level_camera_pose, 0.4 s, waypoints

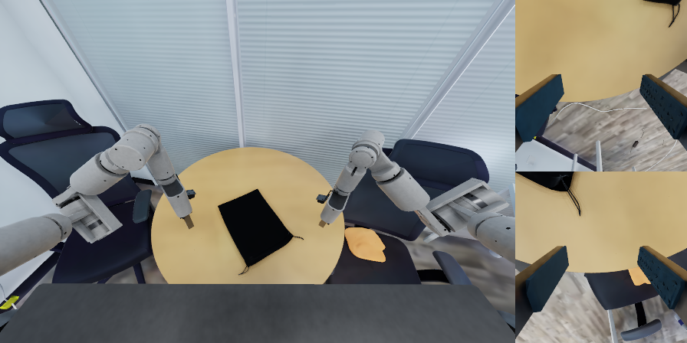R 267 577 337, 2 100 6, 58 -6 81, 66. L -256 524 304, 1 100 -10, 64 -8 -76, 73. Base. Camera 763, 0 70 72, 100 0 0
R567644334502600506558494581066 L436631326501600490564492424073 B500500500

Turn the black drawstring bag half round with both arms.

R548645333502600508524491597066 L469640310503599488552489415065
